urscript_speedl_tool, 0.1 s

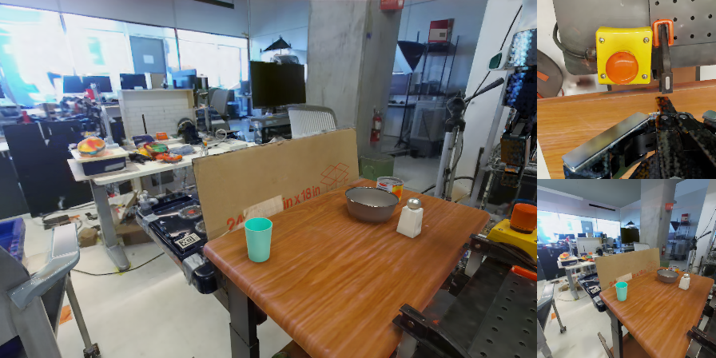R 403 148 408, 1 100 -1, -81 0 -58, 0. Camera 294, 0 33 94, 100 1 0

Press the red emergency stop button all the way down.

speedl(in_tool([0.037, -0.049, 0.007, 0.00, 0.00, 0.00]), a=5)
rq_move(254)
